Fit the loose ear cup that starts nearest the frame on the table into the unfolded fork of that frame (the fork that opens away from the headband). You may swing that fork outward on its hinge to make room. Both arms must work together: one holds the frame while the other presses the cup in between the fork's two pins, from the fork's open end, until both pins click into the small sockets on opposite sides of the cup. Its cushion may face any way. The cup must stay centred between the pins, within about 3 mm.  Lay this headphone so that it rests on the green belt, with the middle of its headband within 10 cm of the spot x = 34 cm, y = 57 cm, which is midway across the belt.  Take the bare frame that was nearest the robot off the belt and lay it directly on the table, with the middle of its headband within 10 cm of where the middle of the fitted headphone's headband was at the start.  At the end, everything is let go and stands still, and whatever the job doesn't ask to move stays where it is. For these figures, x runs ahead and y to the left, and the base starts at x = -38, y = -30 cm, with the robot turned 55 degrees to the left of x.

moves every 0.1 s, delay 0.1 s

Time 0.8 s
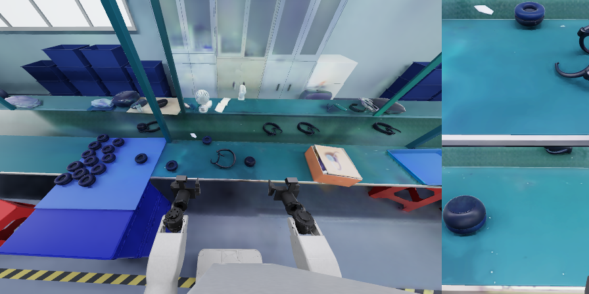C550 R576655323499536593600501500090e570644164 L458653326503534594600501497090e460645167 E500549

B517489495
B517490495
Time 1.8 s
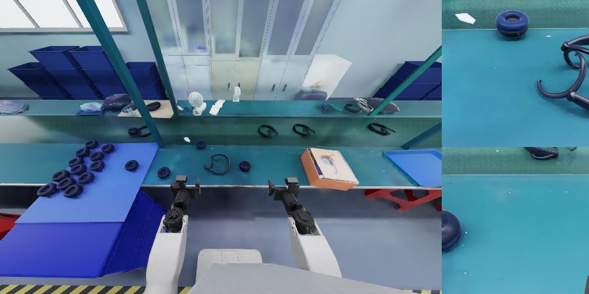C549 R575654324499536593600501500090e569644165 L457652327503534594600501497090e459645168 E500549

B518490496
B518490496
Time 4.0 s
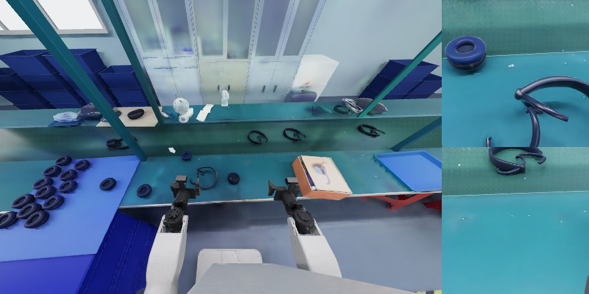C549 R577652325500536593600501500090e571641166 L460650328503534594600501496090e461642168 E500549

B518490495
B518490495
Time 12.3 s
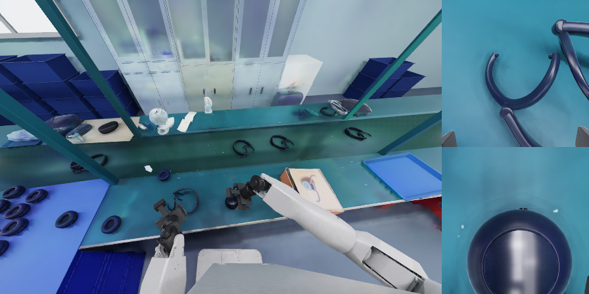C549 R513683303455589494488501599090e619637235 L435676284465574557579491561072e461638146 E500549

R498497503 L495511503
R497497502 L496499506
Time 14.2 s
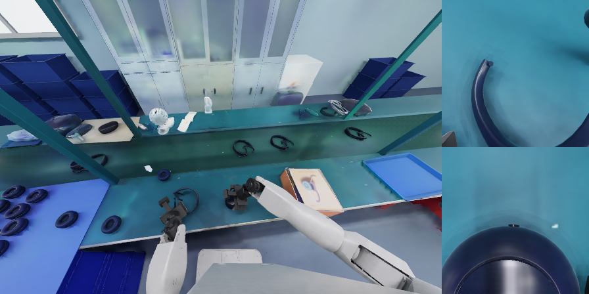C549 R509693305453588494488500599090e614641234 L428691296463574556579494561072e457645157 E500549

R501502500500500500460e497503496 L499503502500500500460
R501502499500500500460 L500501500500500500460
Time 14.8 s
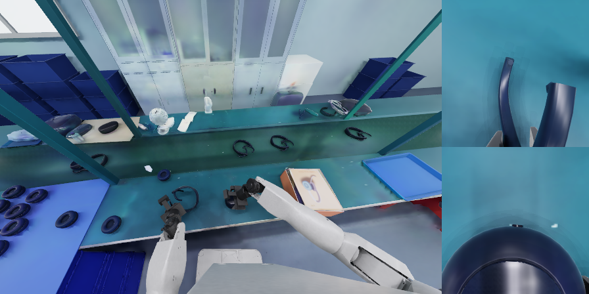C549 R509694305453588495488499599080e613641233 L426691298463573557579493560017e456645159 E500549

L499503497499500500484e505500500
L501503498
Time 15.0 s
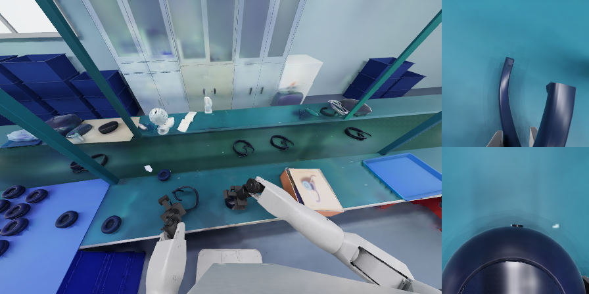C549 R509694305453588495488500599080e613641233 L426691298463573557580493560017e457645159 E500549

L501503498
R500490500 L500488497
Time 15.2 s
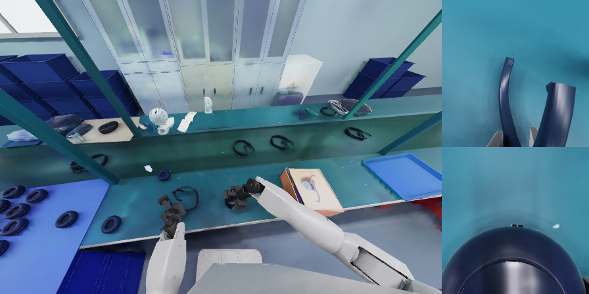C549 R509694305453588494488500599080e613641233 L426691298463573557580493560016e457645159 E500549

R500481500 L499473498
R500470501 L500466499
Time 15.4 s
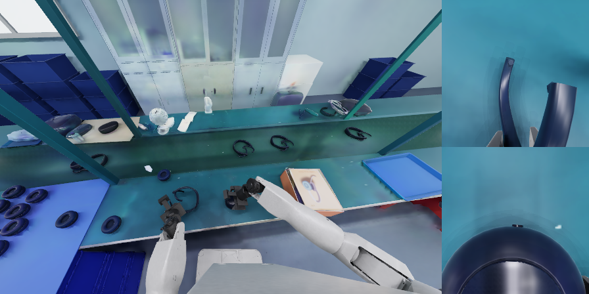C549 R508692304453588493487500599080e613641233 L427690297463574556580495560016e457645159 E500549

R501464503 L500464504503499499486
R504470505 L500475505503499499487
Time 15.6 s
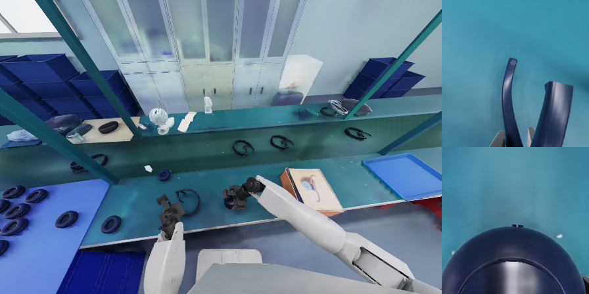C549 R508687303453588493487501599080e614641234 L426685296463575554580496560014e458645158 E500549

R503478505 L501486505503500499487
R502490501 L501492505
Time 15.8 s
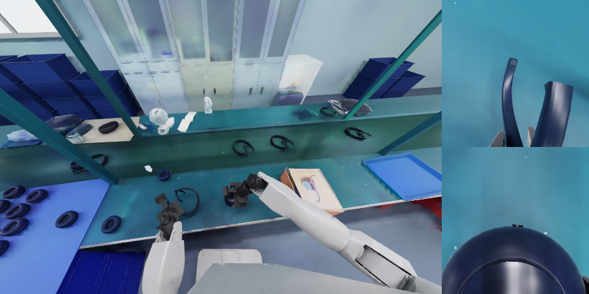C549 R508680305453588495487499599080e615639236 L426682296463575554580496560014e459645158 E500549

R502496500e499501498 L501493505
Re498502497 L501493506
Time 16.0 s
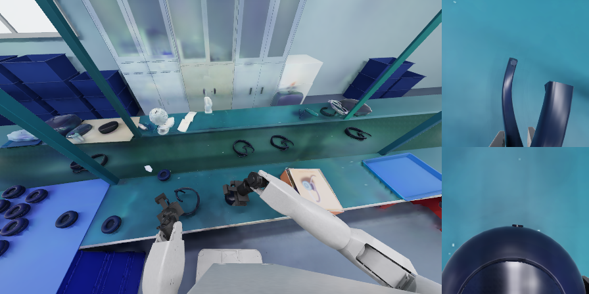C549 R508679305453588495487499599080e615639236 L426682296463575554580496560014e459645158 E500549

L501492505
L500493504
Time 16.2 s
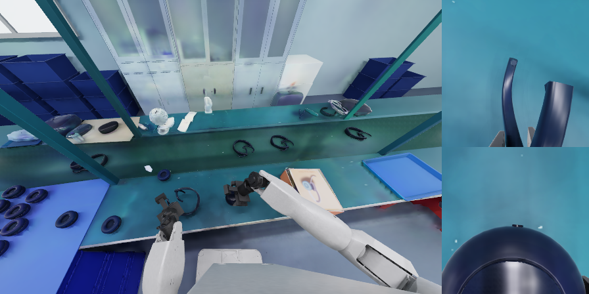C549 R509679305453588494487500599080e615639236 L427682296463575555580495560014e459645158 E500549

L500496503
L500498502
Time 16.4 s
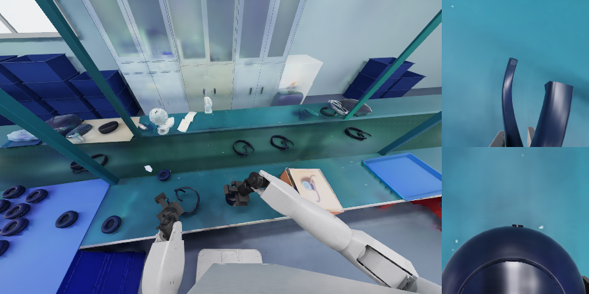C549 R509679305453588494487500599080e615639236 L427681296463575555580495560014e459645158 E500549

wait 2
R493493503498498505490 L503496502500506500490
R486485505497496510490 L507492503500512499490
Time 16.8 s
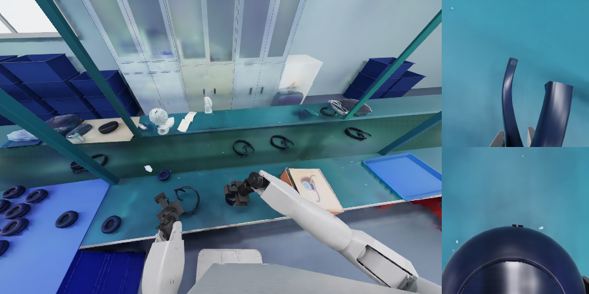C549 R509678305452588494487500599080e615639236 L427680297464575556580494559014e458645158 E500549

R480478506496495514490 L510487504500520498490
R478477506495495515490 L511485503500525499490
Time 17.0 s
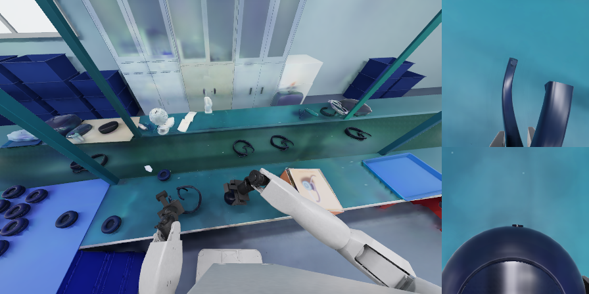C549 R506675306446584490484501599080e614640236 L430678299472575560586491551014e454645158 E500549

R477476506495494516490 L512484502500528499490e411481492
R477476507495494516490 L513483503500530499490e398474499
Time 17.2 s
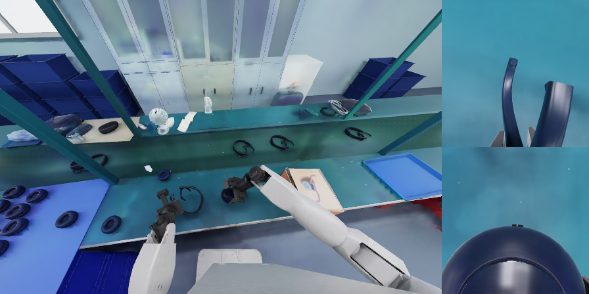C549 R501670307436575484479503598080e610642237 L432675300484574565593489535014e441643156 E500549

R477475507495494516490 L517481504500535497490e385465507
R477475507495494516490 L521478505500540497490e372455517
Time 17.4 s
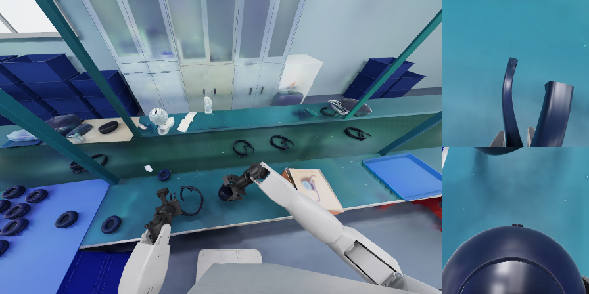C549 R497665308429567478474504597080e606643239 L434673301492574567596488524014e430640156 E500549

R477475507495494516490 L524475504500545496490e360443528
R477475507495494516490 L528472504500550496490e351430541
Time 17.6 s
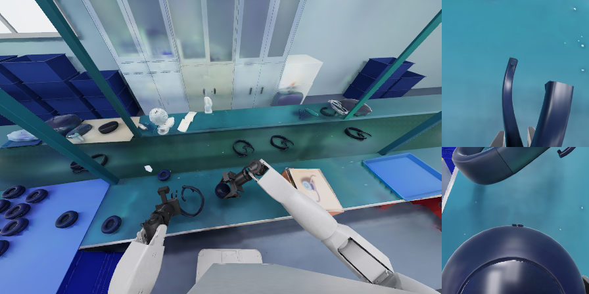C549 R494661309425561474471504596080e604644240 L435671301499574568598487516014e422638157 E500549

R477474508495495517490 L531469505500555495490e344417555
R477474508495495517490 L534466505500560495490e341405570
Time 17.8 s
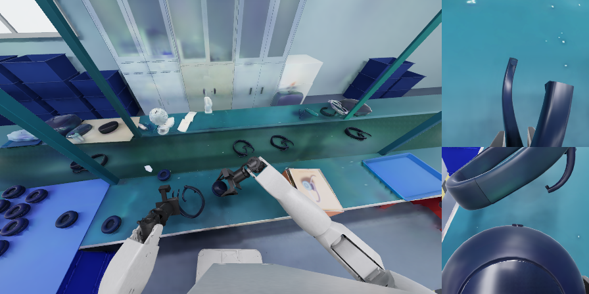C549 R489655311418548468466504594080e598645242 L438669303510573568599486501014e409633160 E500549

R477475507495494516490 L537463504500565494490e340393585
R477474507495494516490 L539461504499569494490e343383600
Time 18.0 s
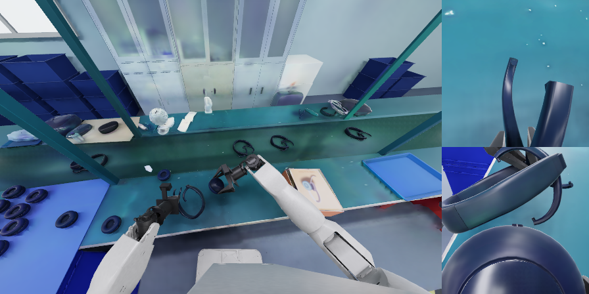C549 R485651312415538463462504592080e593646244 L440666304519571567598484489014e399629163 E500549

R477472509495494517490 L541458503499574494490e349376614
R477472508495494517490e478498518 L542455503499579494490e358372626
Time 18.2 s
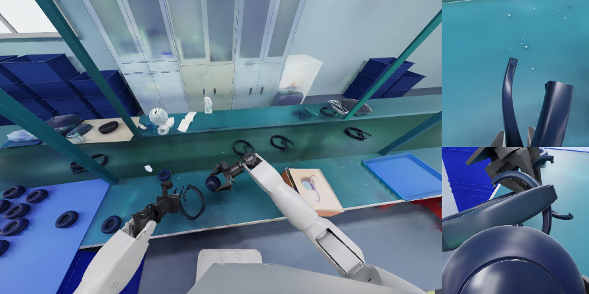C549 R481646313413527458457502590080e588647246 L442665305528571565596483477014e390624167 E500549

R477475507496495516490e481496519 L542453502499581494490e371375632
R479476508496495514490 L537452501499579495490e387383630
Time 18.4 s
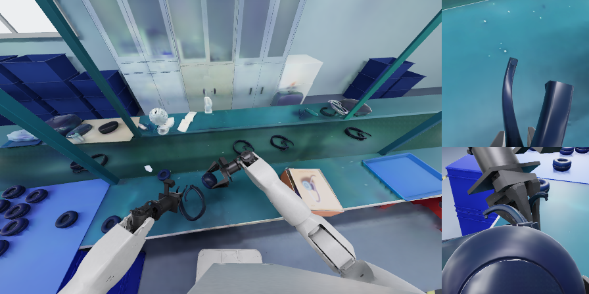C549 R477642314413516454453500588080e584646249 L446663306539569561591481463014e382620173 E500549

R487484507498497509490 L529456498498573497490e402391620
R483492501498497507490 L521459495498567498490e417401610
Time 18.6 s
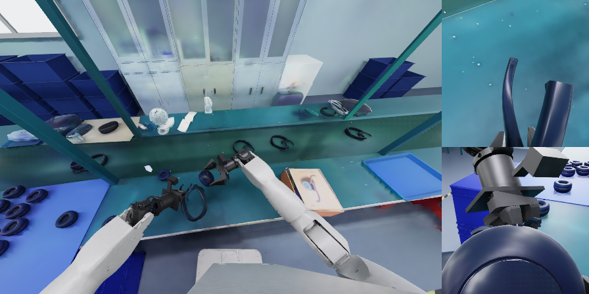C549 R474638316413509452452499588080e581646251 L452660307551566555583479448014e375615181 E500549

R479495496498497507490e490498508 L512463494498560500490e431411597
R480501494498499505490e495497507 L503469493498550502490e444422581
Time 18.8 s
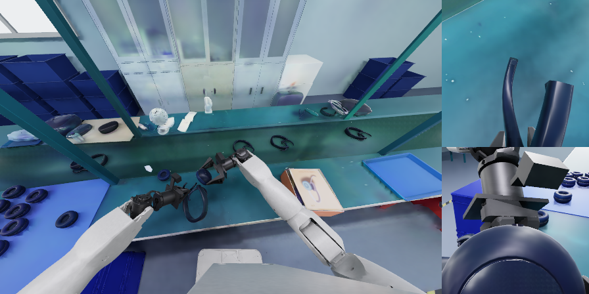C549 R471637315414504450450498586080e579646252 L456656307561565545572478434014e369609189 E500549

R483504494 L495475493498540503490e457433564
R493501499 L491480495498530503490e468447548
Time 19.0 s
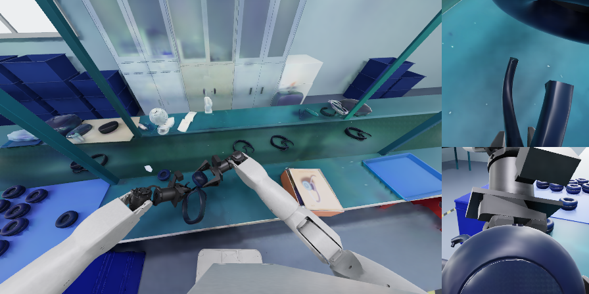C549 R468639313414503449449498586080e578646253 L457655307567565537563478425014e364604195 E500549

R497500500 L490485497498520503490e479461532
L489491502500509504490e488477518
